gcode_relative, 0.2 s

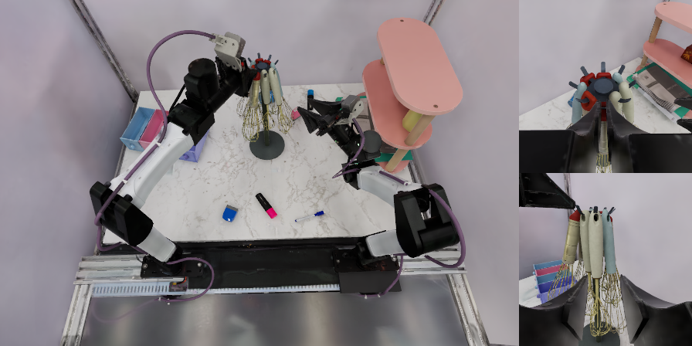R 367 -124 336, 64 65 41, 70 -72 4, 39. L 424 27 418, 82 -57 -3, -57 -82 4, 6. Camera -182 3 956, 48 2 -88, -2 -100 -3

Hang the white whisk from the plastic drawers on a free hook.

T1 G91 G1 X0.5 Y0.7 Z-0.7 A-0.1 B-0.2 C0.1 S39.1
T2 G91 G1 X0.3 Y-0.2 Z0.9 A-0.1 B-0.1 C0.1 S16.2
